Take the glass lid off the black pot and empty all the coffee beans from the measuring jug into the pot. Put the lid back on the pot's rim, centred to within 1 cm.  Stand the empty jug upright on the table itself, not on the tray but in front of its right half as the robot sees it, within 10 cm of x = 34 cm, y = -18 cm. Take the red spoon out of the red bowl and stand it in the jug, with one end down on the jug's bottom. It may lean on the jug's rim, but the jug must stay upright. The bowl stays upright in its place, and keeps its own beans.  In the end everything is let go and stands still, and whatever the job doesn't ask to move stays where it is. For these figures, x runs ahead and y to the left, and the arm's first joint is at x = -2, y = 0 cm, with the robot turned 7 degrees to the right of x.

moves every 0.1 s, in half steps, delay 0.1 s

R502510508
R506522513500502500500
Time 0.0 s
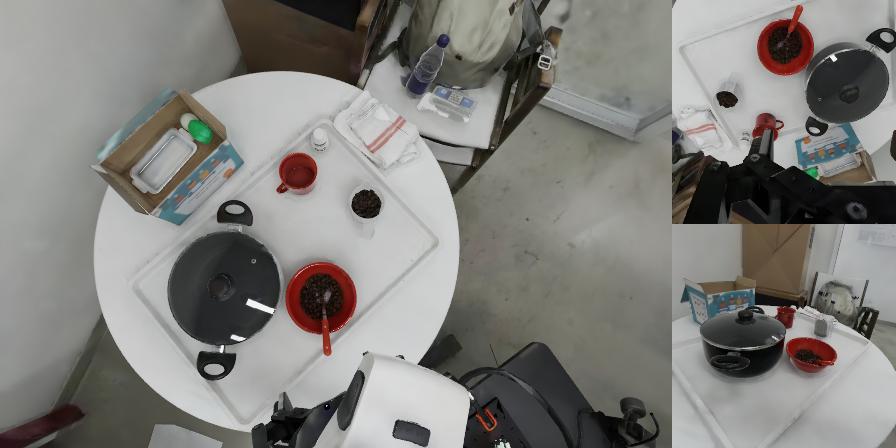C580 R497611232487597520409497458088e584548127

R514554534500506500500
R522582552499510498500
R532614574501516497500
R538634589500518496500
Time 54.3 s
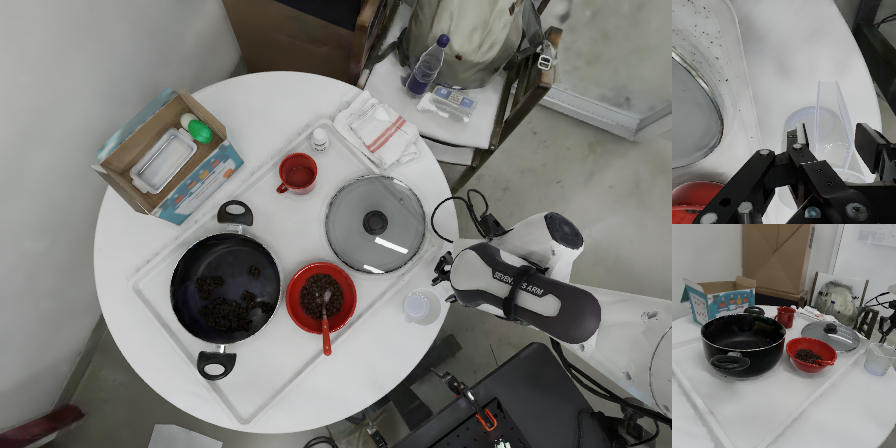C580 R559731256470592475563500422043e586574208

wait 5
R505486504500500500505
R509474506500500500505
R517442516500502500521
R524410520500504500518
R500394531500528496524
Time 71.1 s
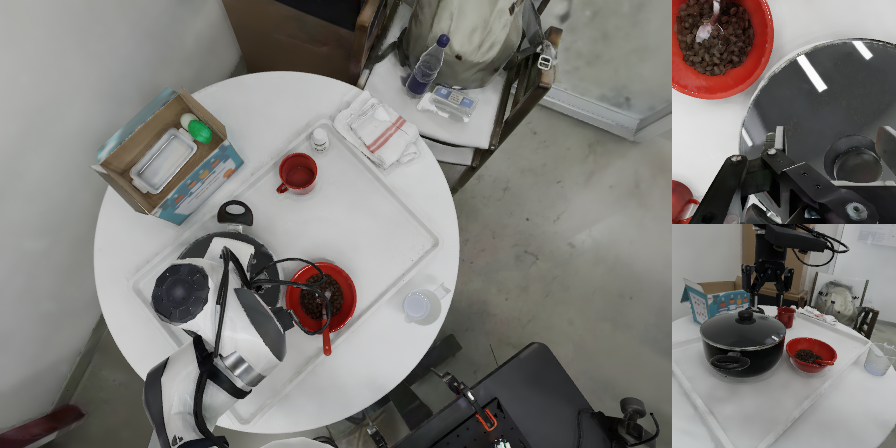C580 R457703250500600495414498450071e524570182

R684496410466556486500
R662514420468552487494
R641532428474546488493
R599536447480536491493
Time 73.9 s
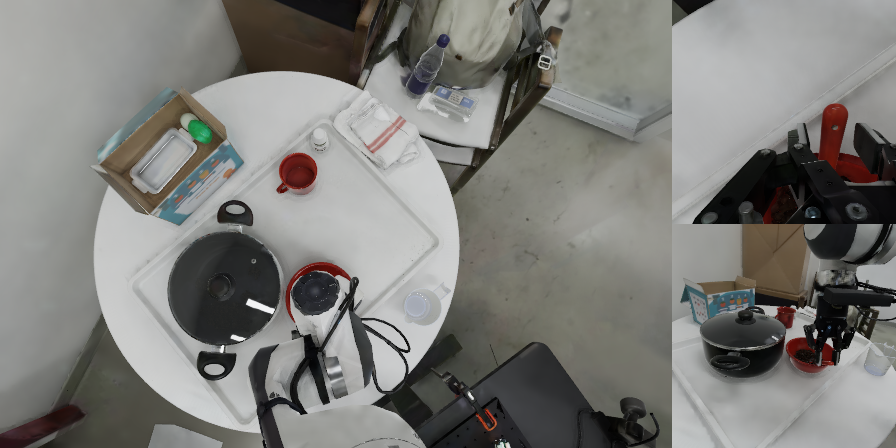C580 R495728228503595469401500488042e527571187

hold
hold
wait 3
R500498500500500500460
R500498500500500500460
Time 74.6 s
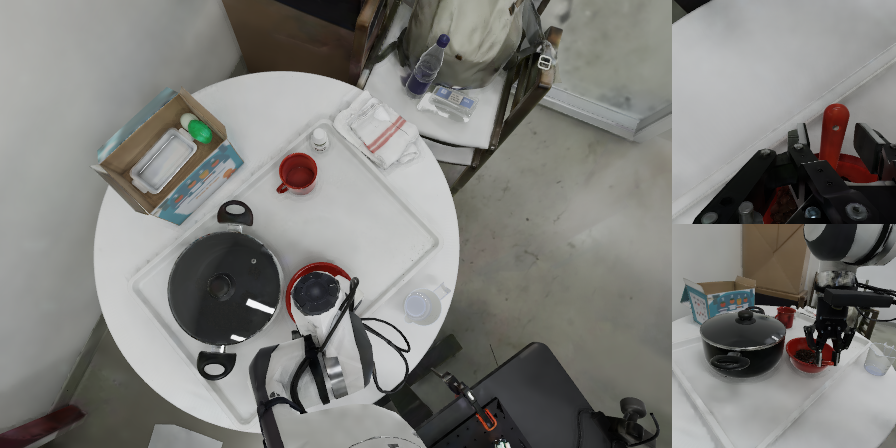C580 R495729228503595469401500488040e527571188

R500498500500500500462
R500498500500500500472
R500498500500500500481
R500498500499500498483
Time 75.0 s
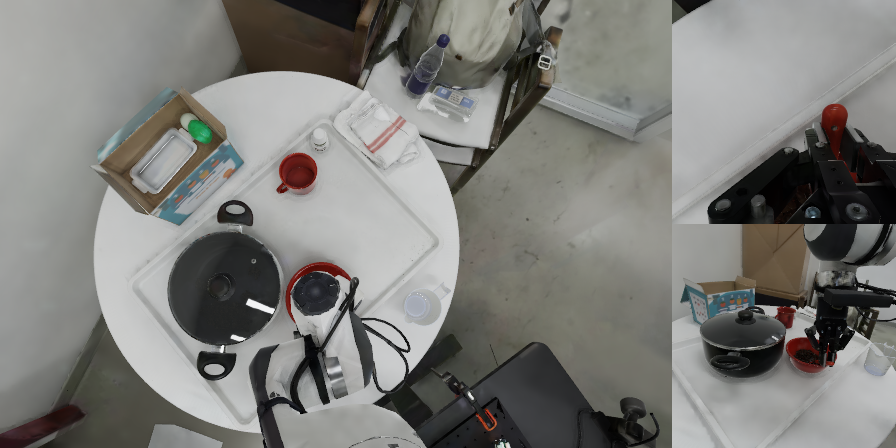C580 R495729228503595469401500488017e527571188

R500498500499500498483
R500498500499500498483
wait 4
R502486496494502499490
R503474493489502497490
R503438498474502495490
R502406503461502494490
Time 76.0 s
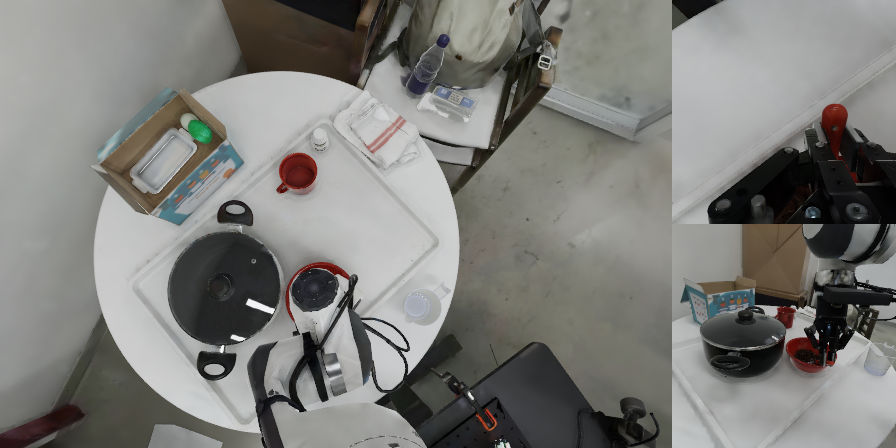C580 R495727226504594465401500488017e527571188

R500372516449502494490
R502352529442504493490
R505336539442506493490
R504332545445506491490
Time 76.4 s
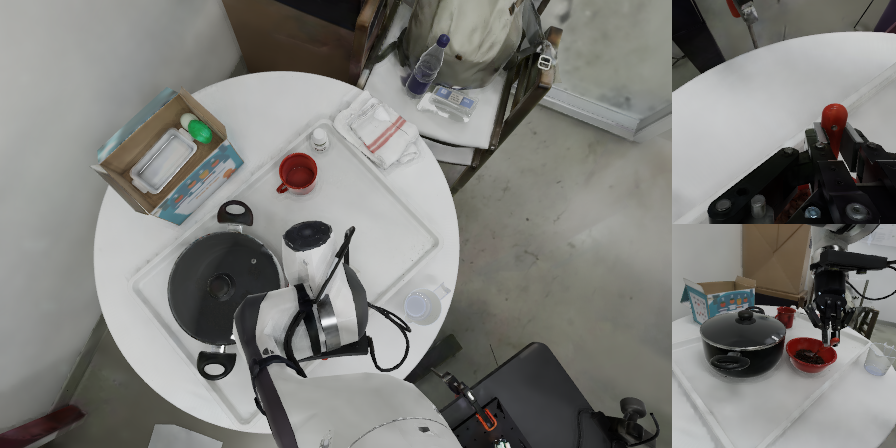C580 R494710227505581441401498489017e531570191

R543358547455514492490
R579386545464520491490
R628438532476526491490
R658472520484530493490
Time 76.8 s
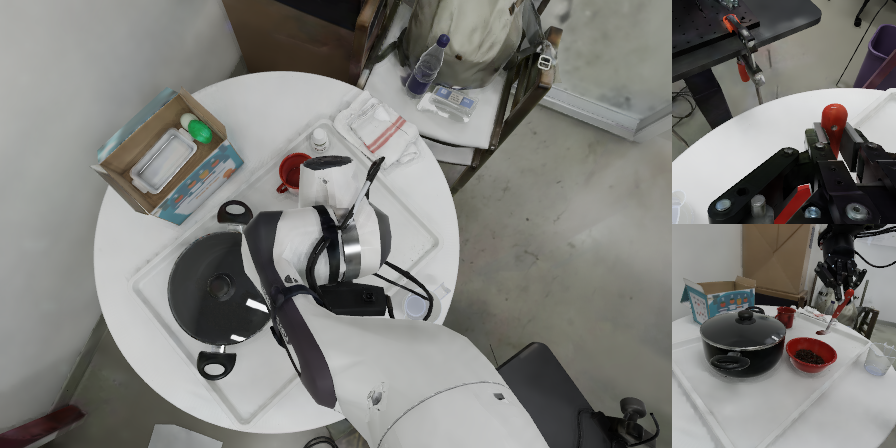C580 R500687233501565424400497496017e538570196

R675494498491532496490
R680500476494530499490
R665500462497528499490
R647500457500524500490
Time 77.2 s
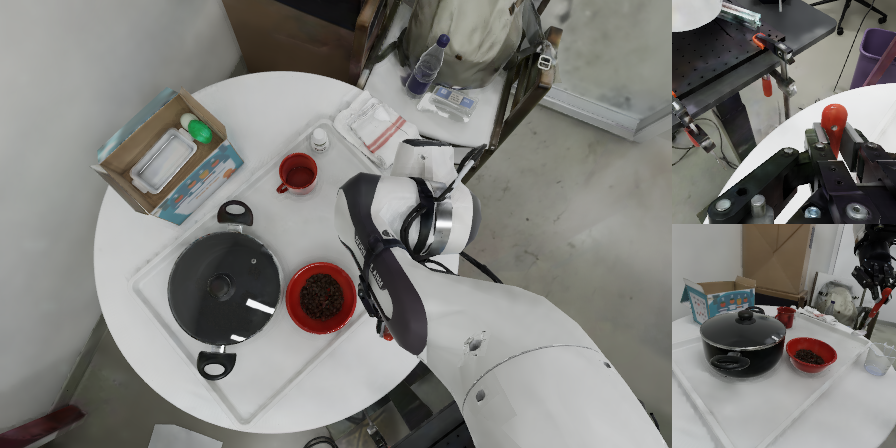C580 R526686235489559420401501514017e546569199

R606502463503518501490
R574502468506512501490
R540502478507504500490e534474479
R518502484507500500490
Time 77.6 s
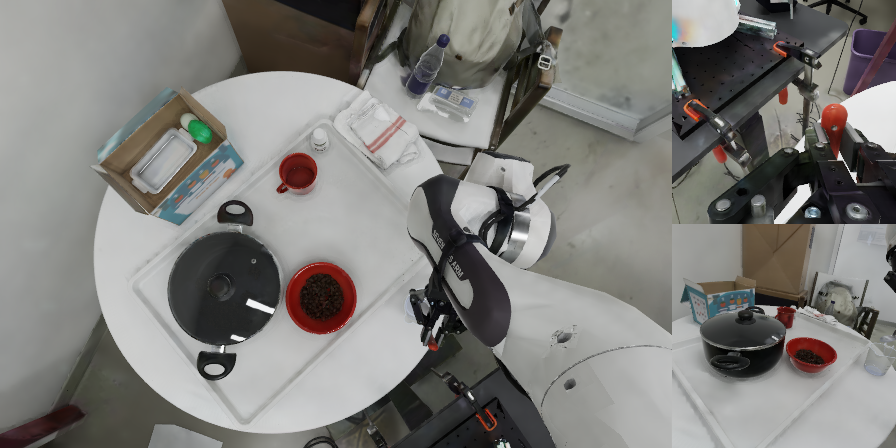C580 R542686232480557421403501525017e553565198

R507502489507498500490
R504502491506498499490
R505502492506498499490
R507502493506498499490
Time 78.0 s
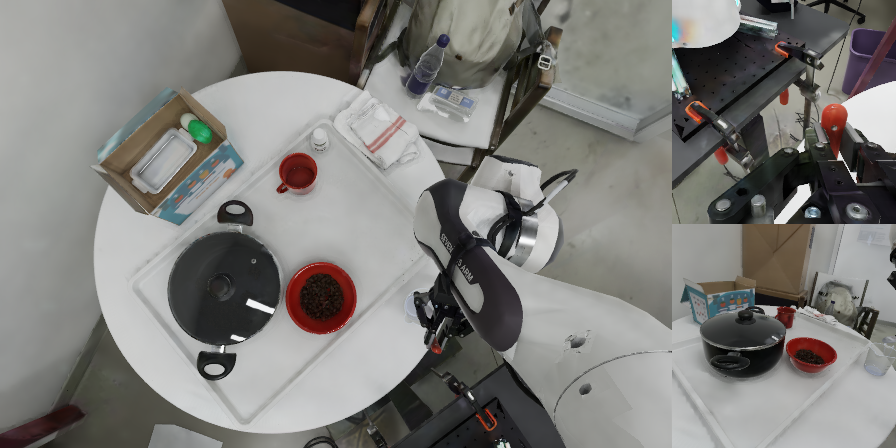C580 R543686231480558421403500525017e555564197

R506500494
R504498495
R503498498
hold
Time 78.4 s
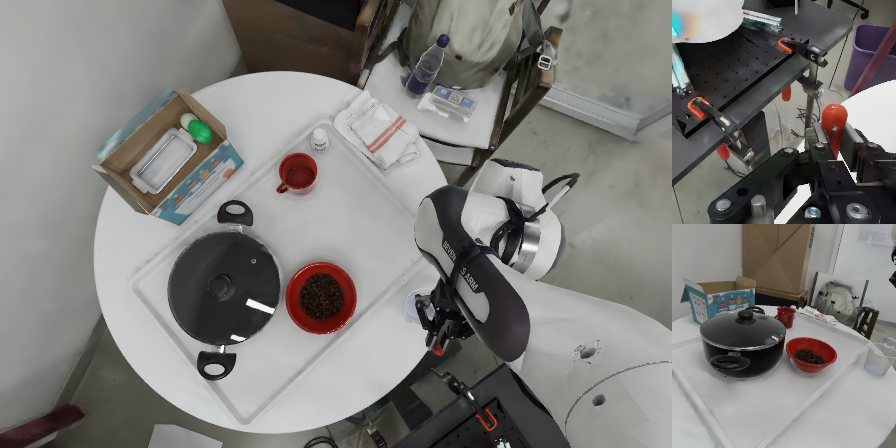C580 R544686230480560422403500524017e556563196

hold
hold
hold
hold
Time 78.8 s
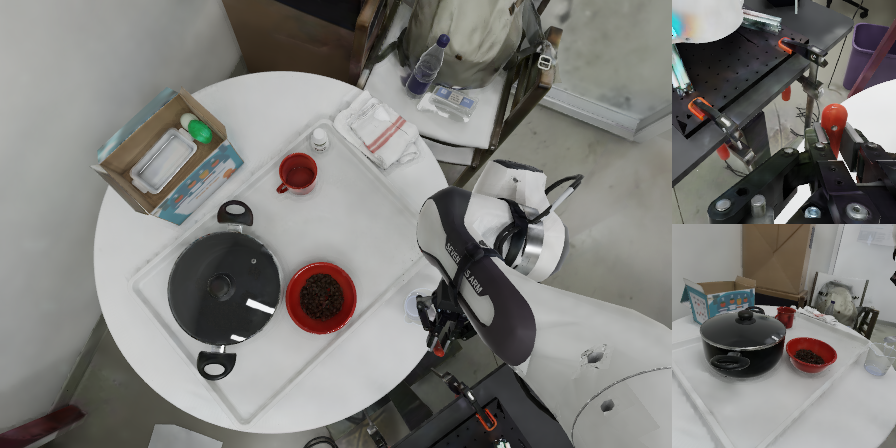C580 R544686230480560423403499525017e557562196

hold
hold
R499516506
R497530511497500502490
R499562517495500503490
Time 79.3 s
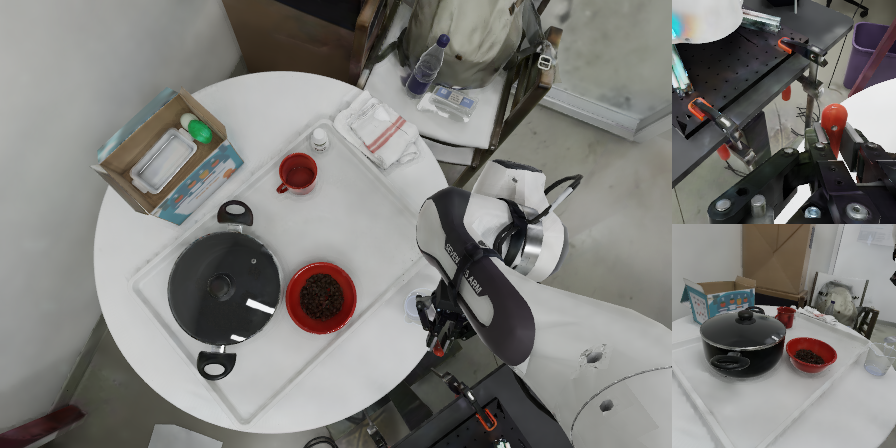C580 R544686230480560423403500525017e556563196

R500590523490500504490
R498608527491500505490
R496616528493500507490
R495604522500500507490
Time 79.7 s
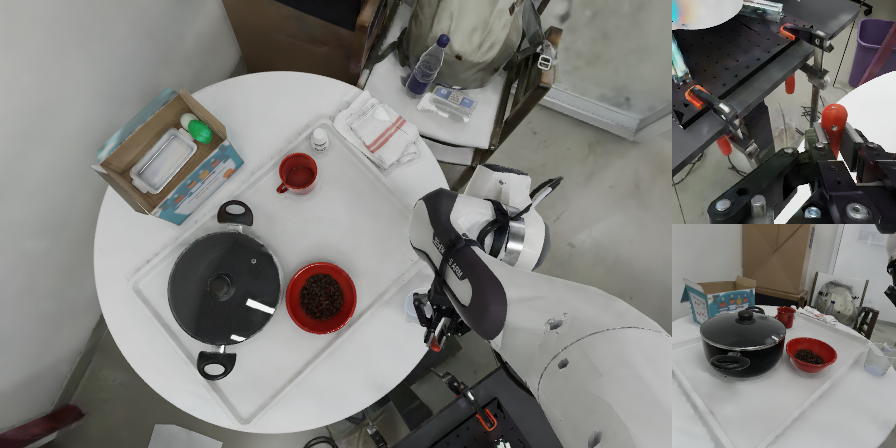C580 R545697231481559421403503525017e554569202

R493588516504500507490
R491562512508500505490
R490542511509500506490
R490526511509500506490
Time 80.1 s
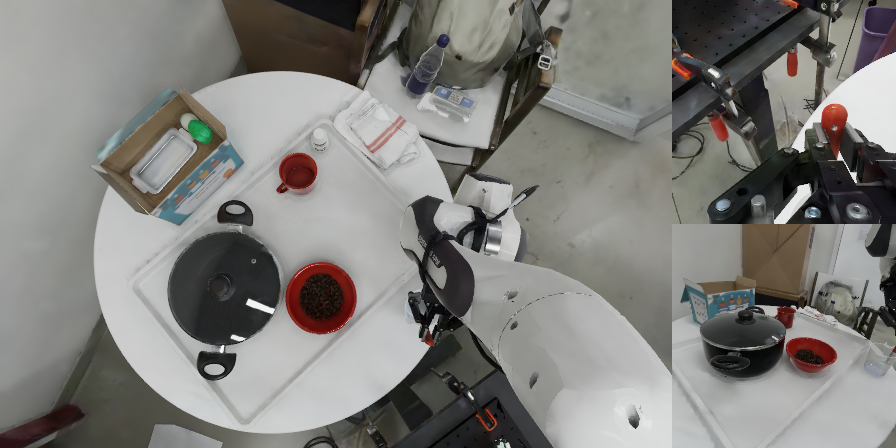C580 R546710232482560422403503524017e551576208

R491520508509500506490
R491514505504500507490
R491510501501500506490
R491506501500500507490
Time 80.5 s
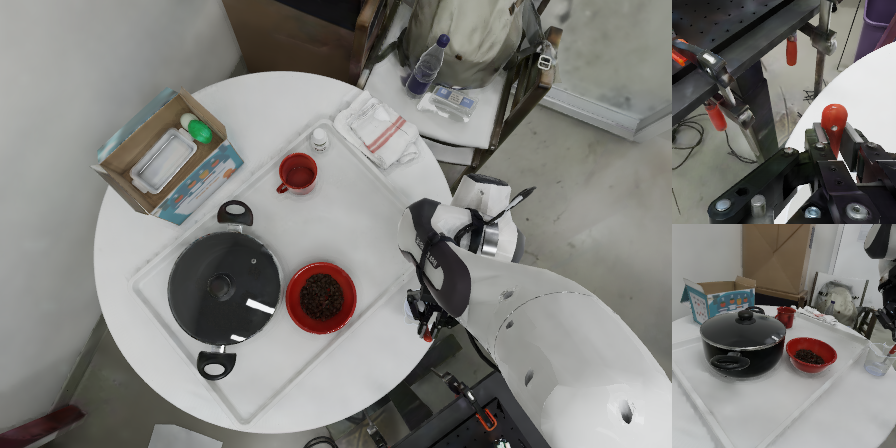C580 R546712233483562424403503524017e551576209

R491506501500500507490
R491506501500500507490
R491506501500500507490
R493506500
R497504499
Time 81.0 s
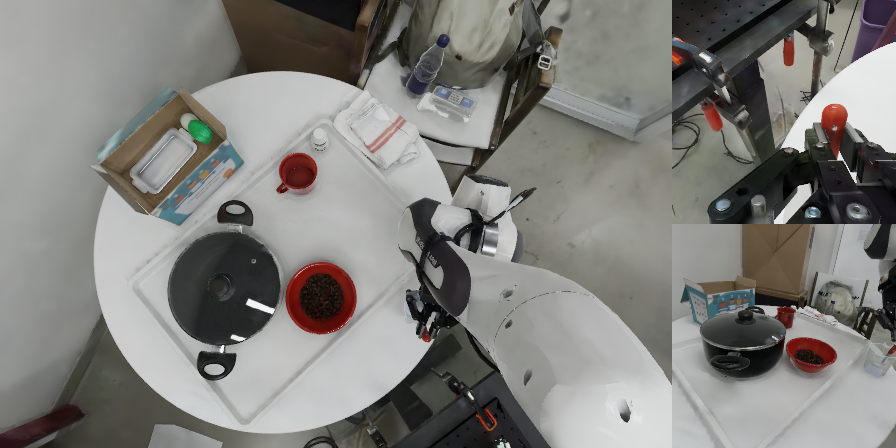C580 R545712233481562424403501524017e551577209

hold
hold
R502500503
hold
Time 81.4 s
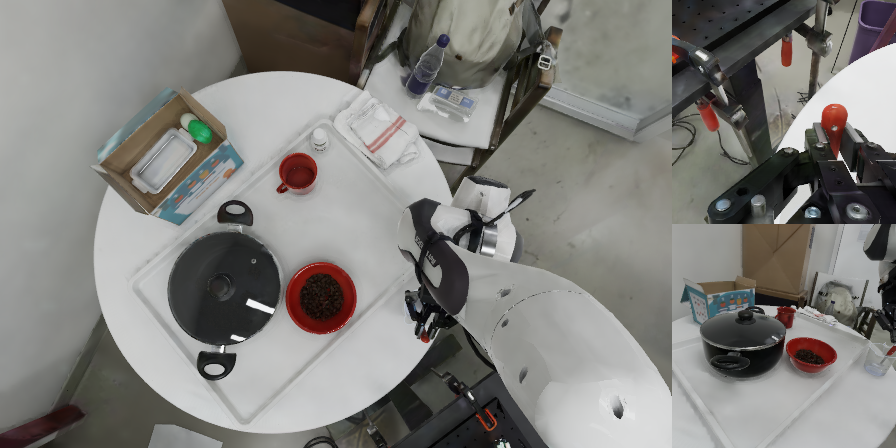C580 R544713233481562424403500524017e551577209

hold
hold
hold
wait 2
R500498500500500500533
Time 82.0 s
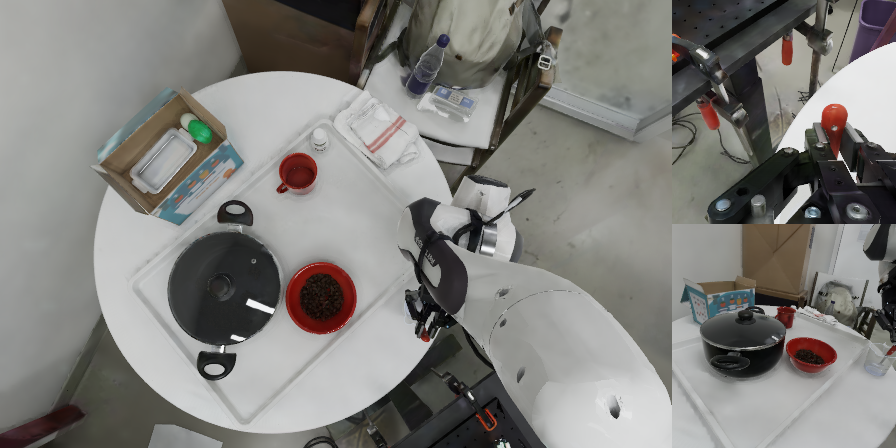C580 R544713233481562424403500524017e550577209

R500498500500500500533
R500498500500500500532
R500498500500500500523
R499498498500500500514
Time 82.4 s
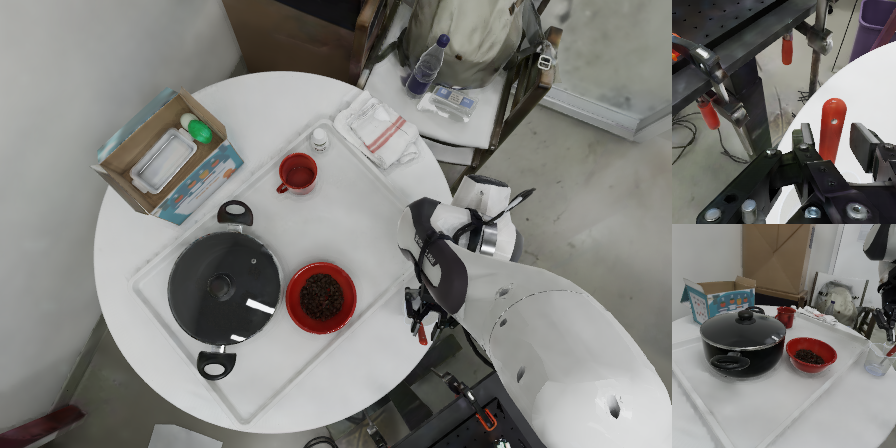C580 R544713233481562424403500524040e550577209

R499498498500500500505
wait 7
R501492506
R505486516
R510464536500500500513
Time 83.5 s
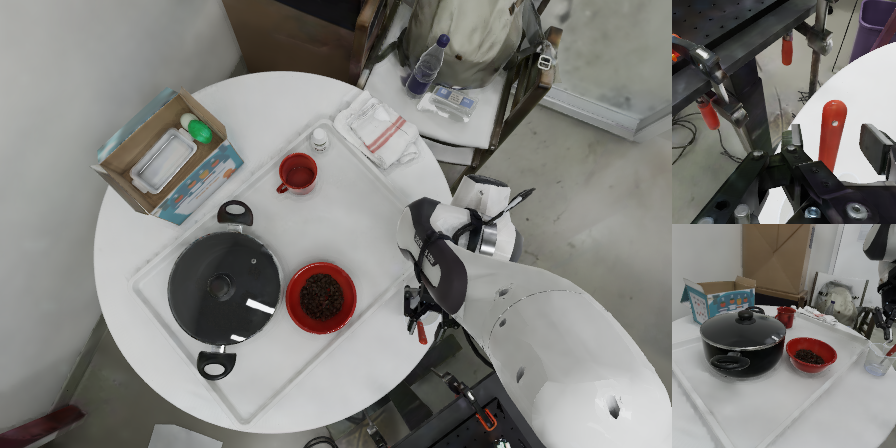C580 R544713233481562424403500524050e550577209

R516446556500500500513
R520428567502500499515
R523416568501500497506
R523428554500500496506
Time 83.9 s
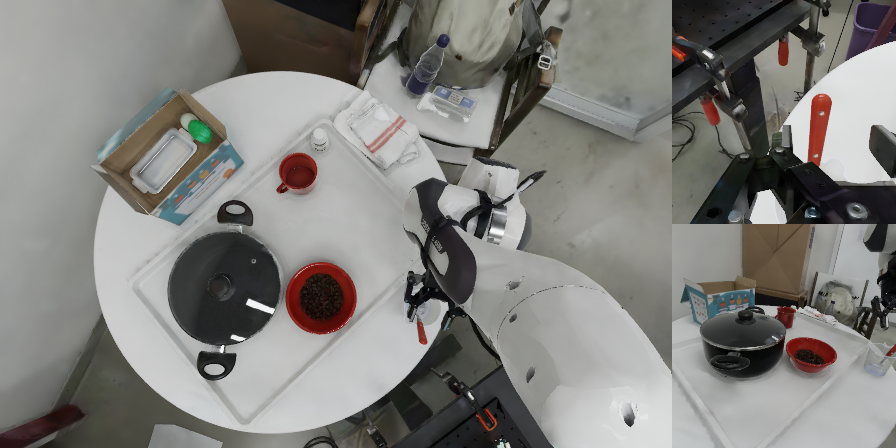C580 R545706240480562424403498524066e551577209

R521442539
R518466522
R513484511499500494500
R512494504499500494500
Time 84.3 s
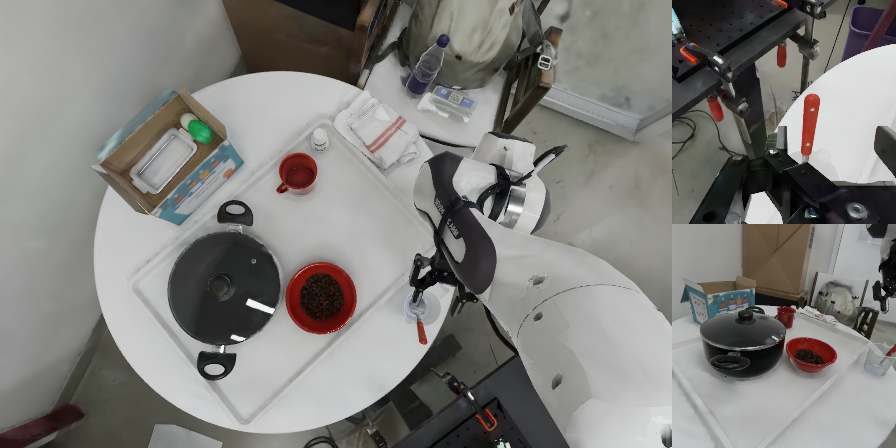C580 R546698246479562424403497525070e553576209

R513496502499500494500
R513496502499500494500
R513496502499500494500
R508496502
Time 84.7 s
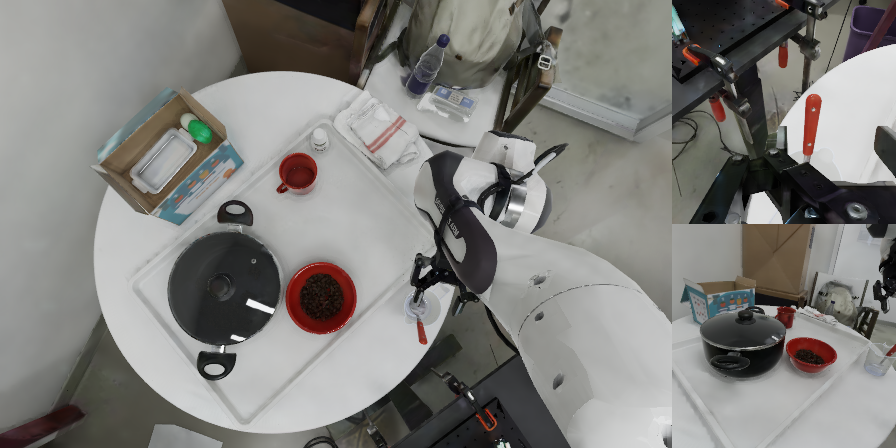C580 R547697246480562424403499524070e553576209

R504498502
hold
hold
hold
